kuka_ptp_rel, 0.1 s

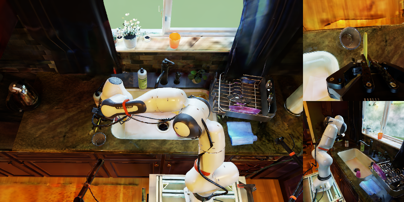R joints 17 31 45 -102 5 136 55, 326 616 171, -26 37 -89, 13 93 35, 6. Camera -267 269 1423, 52 3 -86, 5 -100 0

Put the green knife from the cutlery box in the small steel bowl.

PTP_REL {A1 -0.06, A2 -0.01, A3 0.04, A4 0.00, A5 0.00, A6 -0.02, A7 -0.01}
GRIP(0.0)
